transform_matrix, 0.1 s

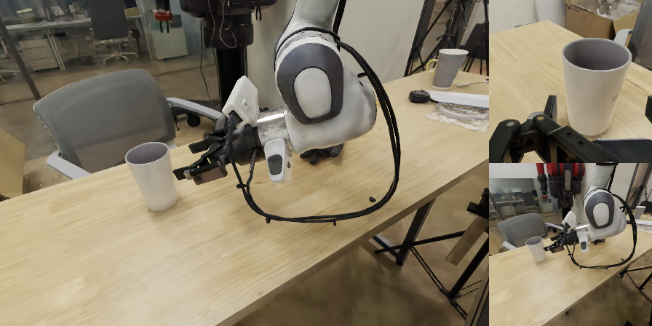R 612 21 110, 72 61 -32, 64 -76 0, 84. Camera 203 207 391, 63 -53 -56, -67 -74 -6
matrix: 0.245 0.645 0.724 0.612 0.204 -0.764 0.612 0.021 0.948 -0.003 -0.319 0.110; gripper: 0.084

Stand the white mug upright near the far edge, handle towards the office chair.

matrix: 0.248 0.643 0.725 0.613 0.204 -0.766 0.610 0.021 0.947 -0.004 -0.321 0.107
